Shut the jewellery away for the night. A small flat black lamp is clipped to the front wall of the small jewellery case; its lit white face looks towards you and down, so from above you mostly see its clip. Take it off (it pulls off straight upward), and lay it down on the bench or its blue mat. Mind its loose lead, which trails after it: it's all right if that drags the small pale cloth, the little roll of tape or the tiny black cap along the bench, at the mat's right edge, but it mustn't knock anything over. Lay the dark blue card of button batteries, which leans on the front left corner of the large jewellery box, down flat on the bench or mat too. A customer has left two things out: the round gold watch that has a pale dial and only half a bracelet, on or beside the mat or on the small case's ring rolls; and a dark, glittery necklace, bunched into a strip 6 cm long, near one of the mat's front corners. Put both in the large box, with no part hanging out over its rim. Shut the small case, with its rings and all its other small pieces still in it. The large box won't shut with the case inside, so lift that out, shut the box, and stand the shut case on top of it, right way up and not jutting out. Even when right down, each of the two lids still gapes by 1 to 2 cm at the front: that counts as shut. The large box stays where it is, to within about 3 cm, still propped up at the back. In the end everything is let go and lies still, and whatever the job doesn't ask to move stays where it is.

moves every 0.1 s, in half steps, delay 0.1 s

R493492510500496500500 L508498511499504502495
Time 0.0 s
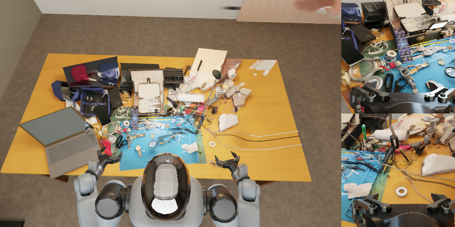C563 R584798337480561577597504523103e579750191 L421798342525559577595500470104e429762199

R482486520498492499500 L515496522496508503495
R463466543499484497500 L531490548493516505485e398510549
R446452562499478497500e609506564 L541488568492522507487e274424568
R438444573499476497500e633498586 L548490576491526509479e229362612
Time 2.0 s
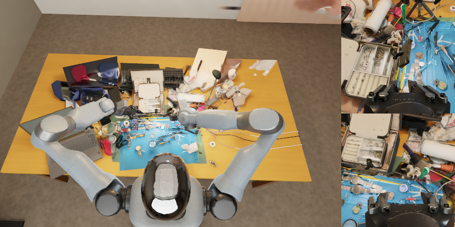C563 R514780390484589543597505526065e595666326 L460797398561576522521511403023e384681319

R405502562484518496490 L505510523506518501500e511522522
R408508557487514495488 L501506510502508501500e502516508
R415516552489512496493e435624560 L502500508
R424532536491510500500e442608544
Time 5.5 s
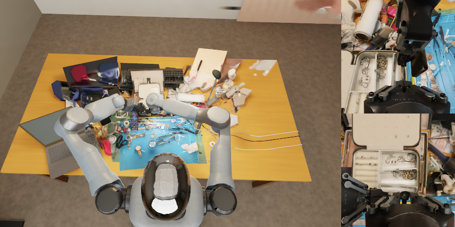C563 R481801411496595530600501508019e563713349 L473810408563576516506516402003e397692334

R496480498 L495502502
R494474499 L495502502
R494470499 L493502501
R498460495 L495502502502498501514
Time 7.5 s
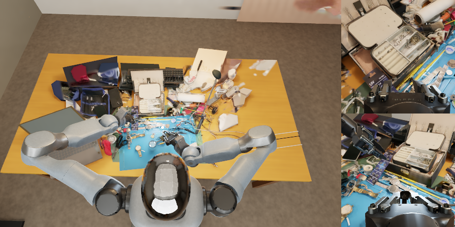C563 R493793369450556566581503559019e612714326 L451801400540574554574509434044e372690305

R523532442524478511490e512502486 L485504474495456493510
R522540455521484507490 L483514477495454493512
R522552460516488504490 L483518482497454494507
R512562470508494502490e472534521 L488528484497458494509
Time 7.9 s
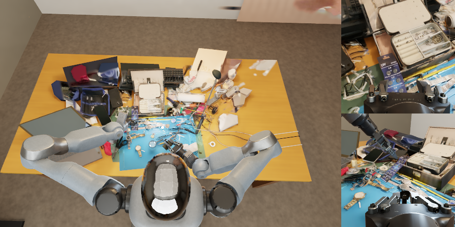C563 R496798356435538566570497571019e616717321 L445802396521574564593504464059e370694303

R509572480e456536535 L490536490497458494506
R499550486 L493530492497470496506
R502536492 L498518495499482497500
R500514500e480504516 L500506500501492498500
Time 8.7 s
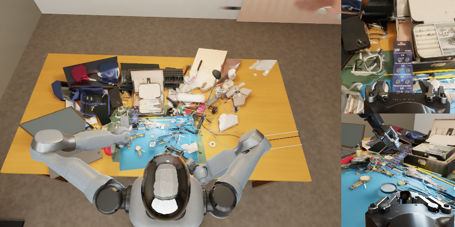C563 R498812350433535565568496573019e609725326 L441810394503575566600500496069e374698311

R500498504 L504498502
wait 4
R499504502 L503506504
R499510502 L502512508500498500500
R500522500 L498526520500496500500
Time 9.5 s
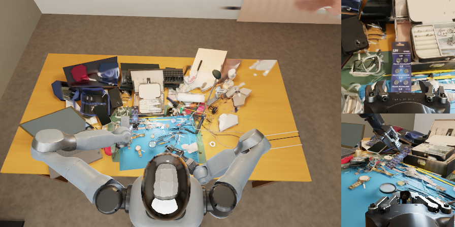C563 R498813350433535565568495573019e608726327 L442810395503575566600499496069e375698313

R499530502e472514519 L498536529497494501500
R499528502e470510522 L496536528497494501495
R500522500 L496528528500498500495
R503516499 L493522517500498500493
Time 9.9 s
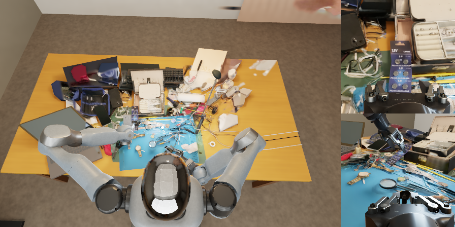C563 R498818351432535565568495573019e604728330 L443816400502576565600499498067e379701318

R502512496 L493514512
R501506498501500498527e485498510 L497508505500498500466
R501504498501500498527e484496512 L496504503500500500467
R499502497500498500522 L497502501500500500478
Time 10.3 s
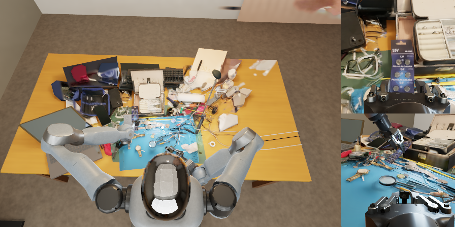C563 R498819350433535565568495573022e602729330 L443819401501575566600499499052e380702320

R501502498500500500507 L497500501499500502481
L493504501499498502489
L491504500499498502493
L491504500499498502494
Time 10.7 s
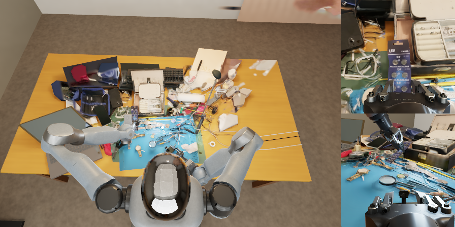C563 R498820350433535565568494573044e601729331 L443818402502575566600499498036e381702320

L491504500499498502495
L491504500499498502495
L491504500499498502505
L491504500
L489504499
L489504499
L491504500
L489504499
L495498497500498500514
L501492494
L500486488499498502520
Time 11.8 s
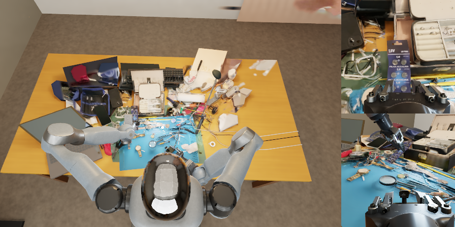C563 R498820350433535565568494573044e601729331 L444818402502575566600499499037e381702321

L495482488500500500513
L491486488500500500520
L487492486500498500514
L491496491500500500509
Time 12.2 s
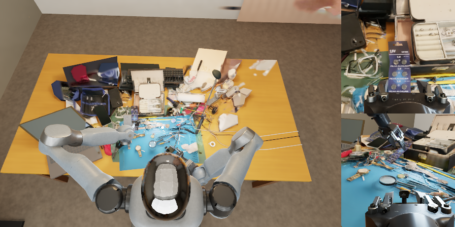C563 R498820350433535565568494573044e601729331 L443815399501575566600499499064e379701318

L495500497
hold
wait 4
L495502504
L496506507
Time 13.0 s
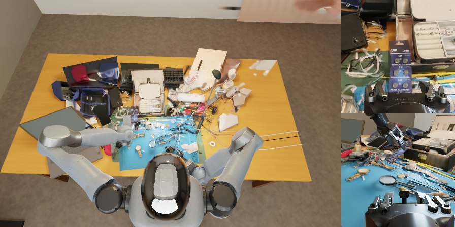C563 R498820350433535565568494573044e601729331 L443815398501575566600499499069e378700317

L493514512499498502500
L494522515
L495520518
L496518516
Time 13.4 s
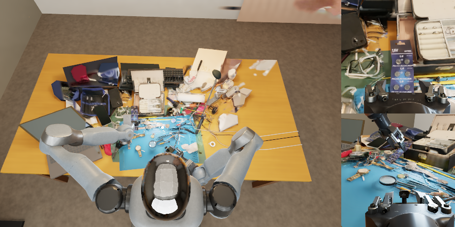C563 R498820350433535565568494573044e601729331 L442818400501575566600500499069e380701319

L500512512
L501508507
L500504504498500499460
L501504503498500499460
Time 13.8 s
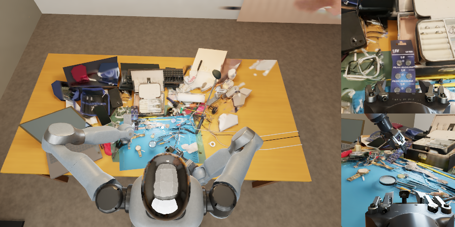C563 R498820350433535565568494573044e601729331 L441820403501576565600500499064e381702321

L500500504500498500472
L501500503500498500480
L500500500500500500480
L498502499500500500480
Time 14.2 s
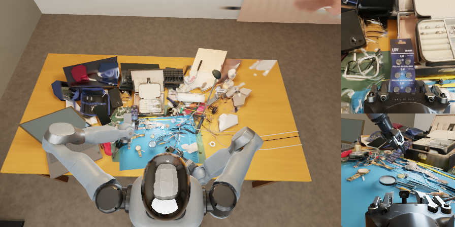C563 R498820350433535565568494573044e602728331 L442820403501576565600500499050e381702321

hold
R504492497 L497494496
R507486492 L497486494
R518470487 L499466486
R527458480498500499500 L498454478
R544454478490500493500 L502454467500508500490
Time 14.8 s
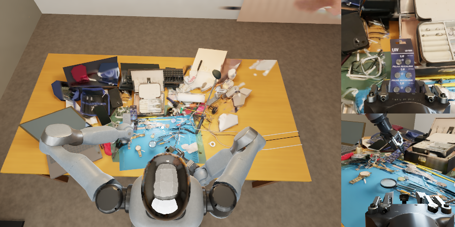C563 R500815348433535565568494573044e605724330 L441816401500576565600500500050e379700318

R556456476484498487500 L503462456499516502490
R574456477479500480500 L508478439493528505490
R586462476475500475500e573360421 L514488428491538509490
R588458477473498474500e570352397 L513494423491542509490
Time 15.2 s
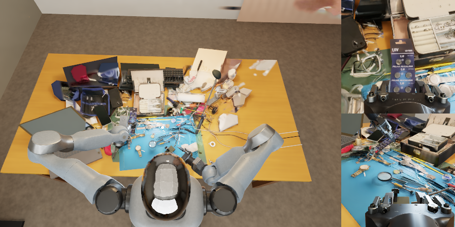C563 R511809344437548560567495574044e613707325 L441810393506577563599502488050e373697309

R593458480473500474500 L514498419488546509490
R587464482477500476500 L514498419488546509490
R586476483478500477500 L513498421489544508490e473506433
R582492483482500479500e488410439 L512498420489544508490e479506438
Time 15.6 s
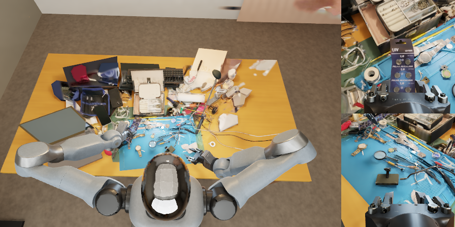C563 R532802338449573545565499576044e621674305 L443810374521584550587508451050e367695294

R582502483485500481500e487432449 L512498420490546510490
R579514481485502485500 L513498421490546510490
R580522482486500483500 L513498421488544509490
R580530482486500483500 L513498423488544509490
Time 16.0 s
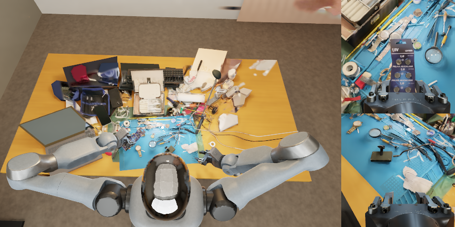C563 R548804333459584535564500577044e618660297 L445811357529590534564508424050e364694284

R579532481487502486500e495490493 L513498423491546509490e511450506
R579534481487502486500e502496492 L513498421491544509490e521426528
R577532480487500486500 L509498421489546512490
R574530481489500487496 L511506426490542510490
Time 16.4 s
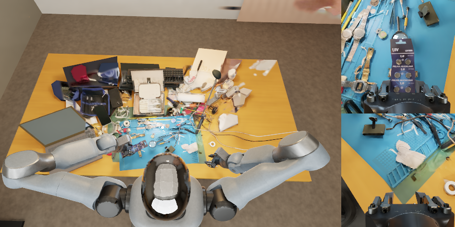C563 R561810329467591527564501577044e616658296 L447811342531593519539506408050e365687285

R574532481489500487500 L509514434492534507490
R554524484491500491500 L508532443493524505490e534464559
R537516491495502493500 L509546455494516503490e536478572
R519508494 L506558464496508503490
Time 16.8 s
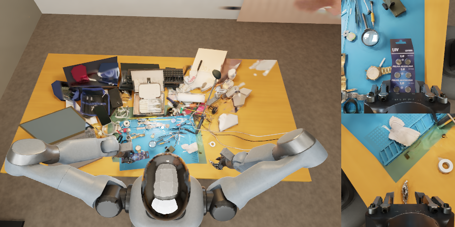C563 R575816325475595520564501577041e615657298 L449815329529596505513501401050e371679295

R508502498e507502492 L503564477
R504500500e507502492 L501550485
L499534493
L501518503e516500529
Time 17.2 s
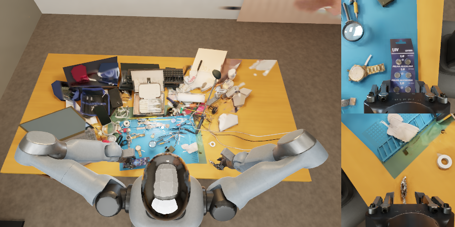C563 R576816325476595519564501577041e615658298 L450826324528596504511500401050e374683305

L499510502e518492526
L498506499499502502517
L497504496497500501517
L500500500500500500514
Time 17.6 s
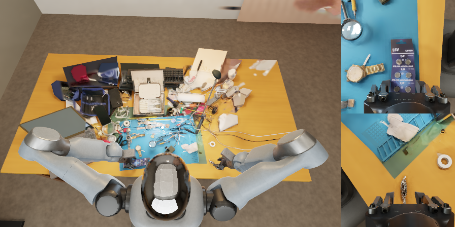C563 R576816324476595519564501577041e615658298 L450828324528596503511500401056e376683308

hold
hold
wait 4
R500506500
R499512502
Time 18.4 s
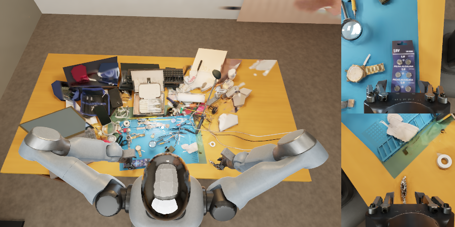C563 R576816324476595519564501576041e615658298 L450828324528596503511500401065e376683309

R495526504
R494538506500500500500
R495538504499502502495
R497534505500502500495
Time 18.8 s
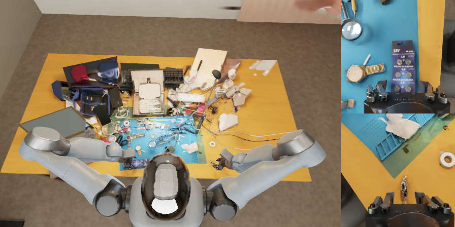C563 R576821325476595519565501576041e618663300 L450828324528596503511500401065e376683309

R497528505500500500493
R495522504500498500495
R497514505500498500495
R496508503e509514496
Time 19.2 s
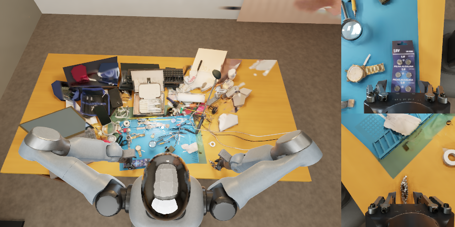C563 R575827326476595519565502576034e621670302 L450828324528596503511500401065e376683309

R498506504500500500468e508510493
R496502503500500500469
R499500502500500500481
R498500499500500500486
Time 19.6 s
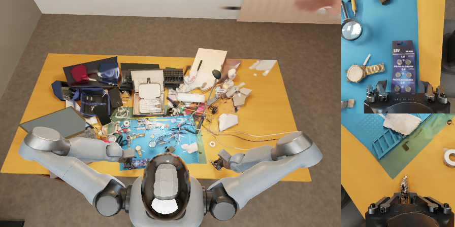C563 R575828326476595519565502576015e622672302 L450828324528596503511500401065e376683309

R497500501500500500486
R499500502500500500486
R497492501 L500492500
R498484499 L500482500
R499464497 L501466503500504500500
R498450499 L501452503500508500500
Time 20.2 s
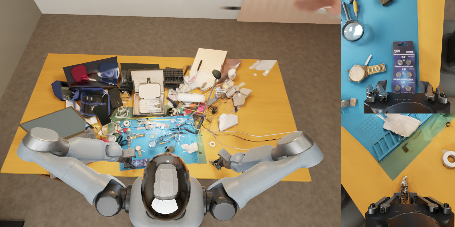C563 R575827326476595519565502576015e622670301 L450826325528596504511501401065e376682307

R473444504501496498490 L502456513500524500500
R452446504501492498490 L501466519499538502500e538448523
R413448505502486501490e485476494 L496476532503546504495e544454533
R386452509502482501490e492494507 L498480538504550502495
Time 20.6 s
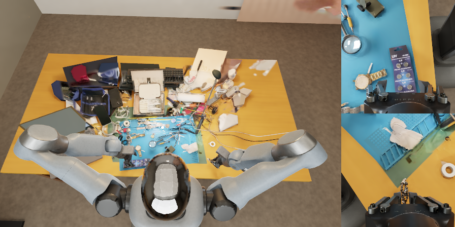C563 R568815327476596518563501578015e616660299 L450817326528596497489500401065e381672307

R368452508501480503490 L498484538504552502493
R372454505499478502490 L497486539503554504500
R377464504499478502490 L498490538501554503495
R381472506502480501490e467516561 L500492538501554503500e534496534
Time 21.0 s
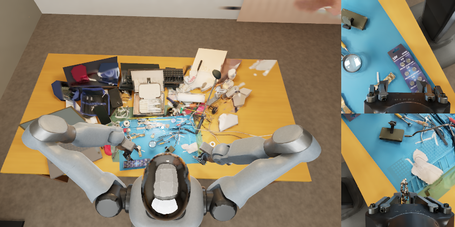C563 R544806329474595515552501585015e611659305 L450814333524596488451501413058e390665315

R387486502500482500490e460526569 L498496538503554504500e532502533
R391496500499482502490 L501500539504554502500
R401508503500482500490 L500504538501552503500
R405516503500484500490 L500506538501552503500
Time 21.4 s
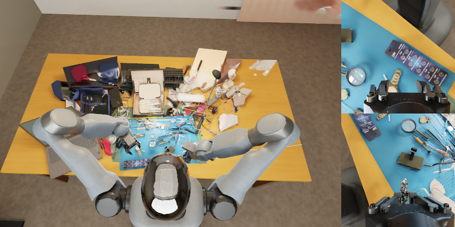C563 R521803330472595511541502591015e601663320 L450813340516597481420501440056e398665322

R408524502502486501490e429540573 L500510538501552503500
R410526503502486501490e428546566 L501512539501552503500e527522535
R410528499500486500490 L501514539501548503500e522526530
R409528505500486500490 L502514538502546501500
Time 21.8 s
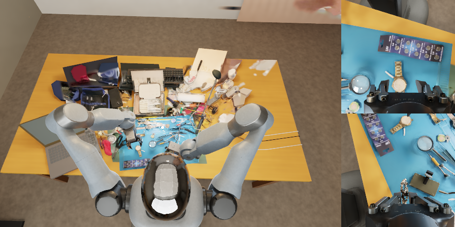C563 R502808330471595509532501595015e585670334 L450815347506597477403500476056e405667329

R410528503500486500490 L504510527502534501500
R409526505500488500490e442562539 L504506518502520501500
R434536505500490500490e467570532 L502504508500510500500
R453544506501494503490 L504502502
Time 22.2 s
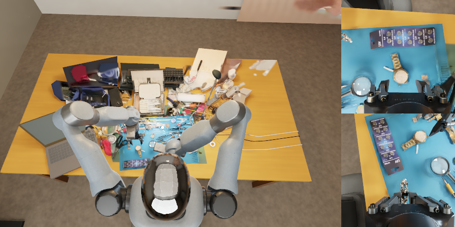C563 R485814330471595506522501597015e571680343 L450816352500597478400499497056e408670333

R481548510
R497546514e505552512
R506540515e517548507
R503530515
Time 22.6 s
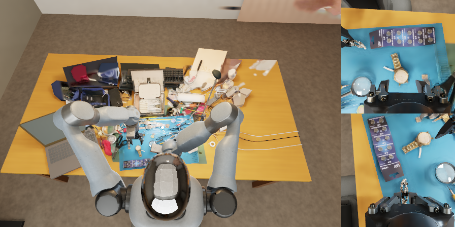C563 R481823332470595505520501598015e568690347 L450817352500597477400500497056e408670333

R501520510
R503514504
R501508498500500500514e509518500
R498506499500500500514e512518500
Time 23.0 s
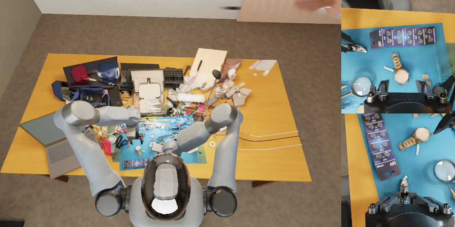C563 R481826334470595505521501598015e569694347 L450817352500597477400500498056e408670333

R497502501499500502511
hold
hold
hold
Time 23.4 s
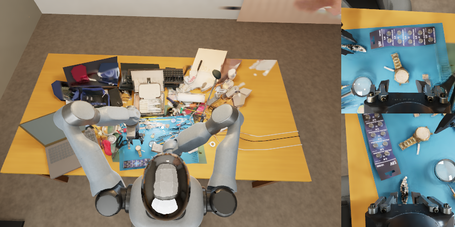C563 R481827333470595505520501598027e571696347 L450817352500597477400500498056e408670333

hold
R500490500
R502482501498502499500
R504462500
R505446498
R506430501
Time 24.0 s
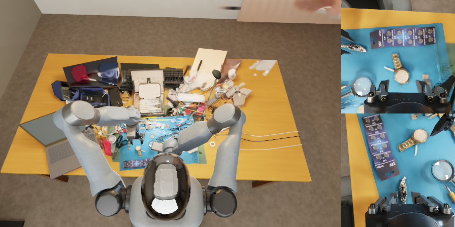C563 R482822334470595505522502598027e572692346 L450817352500597477400500498056e408670333

R507424504
R505412523502498501500
R502404538e510398460
R498422567505494503500e497406464
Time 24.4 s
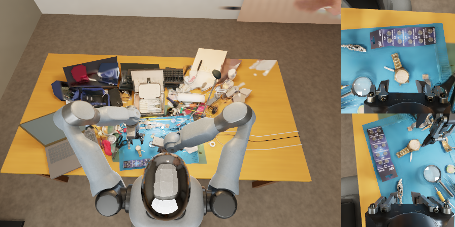C563 R483806336470595504521503598027e578680341 L450817352500597477400500498056e408670333

R500450589510490503500
R501474603509492505500
R499484611511492506500e492482493
R499492615511492506500e482486499
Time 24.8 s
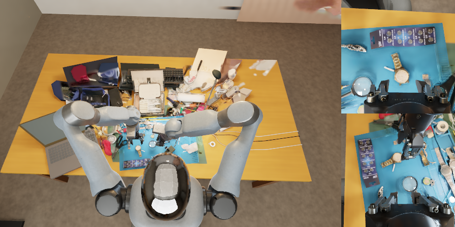C563 R482796350467594505514499599027e578669337 L450817352500597477400500498056e408670333

R497492614509492505500
R496492616509492505496
R496492616511490506500
R497494614510490507500
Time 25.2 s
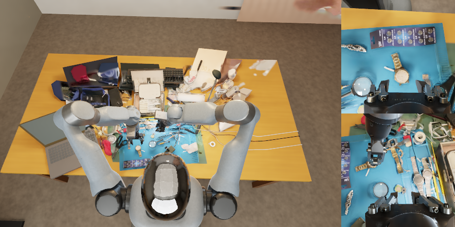C563 R481794375461592509506493600026e575669338 L450817352500597477400500498056e408670333

R499494615508492507500e498544520
R499494611509492505500e499550522
R494490608508492507500
R495494579506494506500
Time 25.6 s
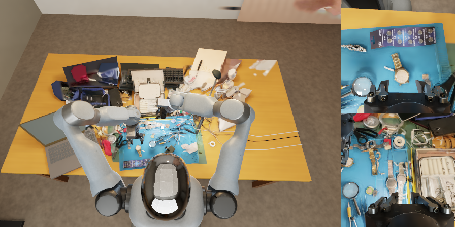C563 R480793397456589511498487599024e574677341 L450817352500597477400500498056e408670333

R497496555505498503500
R501500523e506522506
R501502507e510516503
hold
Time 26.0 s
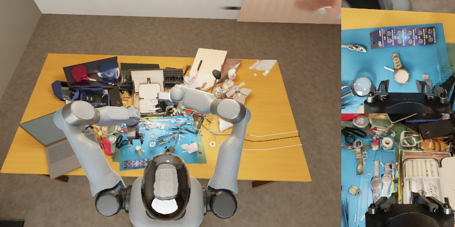C563 R479792406454588512496484599024e572681343 L450817352500597477400500498056e408670333

hold
hold
R497508501 L500506500
R494516503 L499512497
R483538507500500500494 L500526496
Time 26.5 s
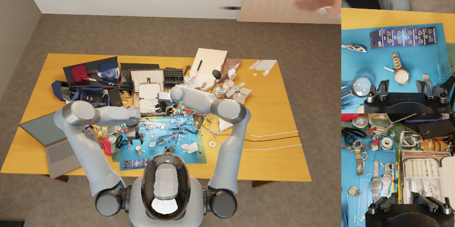C563 R479793406454588512496484599024e572683344 L450817352500597477400499498056e409671334

R475552509500498500494e484556516 L499538493
R473562508500498500493e483566518 L500540491500498500495
R472560510 L499536493500498500495
R477546508500500500495 L498528495500500500495
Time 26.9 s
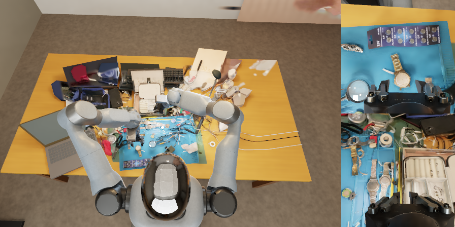C563 R474804408454588512496484599017e569692347 L450824350500597477400499497053e409675336

R483532507 L499524497
R492518507e503534504 L498516499
R495514504e511534501 L498510499
R495506502499502502487 L499504502502500501478
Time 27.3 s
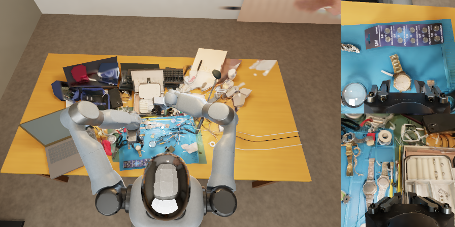C563 R472809409455588512495484599013e566698348 L450828349500597477400499497050e409678338

R497502501500502500487 L499504502500500500479
R500500500500500500494 L500502500500500500485
L498502499500500500491
L498502499500500500492
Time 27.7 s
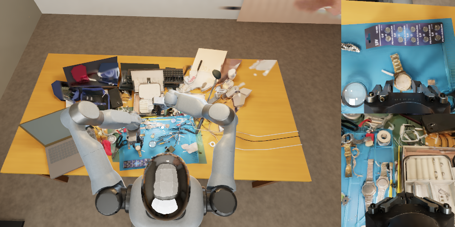C563 R471810409454588512496484599003e567700348 L450829350500597477400500497037e410679338

L498502499500500500492
hold
R501494498
R499490497 L498502499
R498474495 L498496499
R499460497 L498488499
R496450498e523490495 L498468499
R496450495e526492494 L500450500
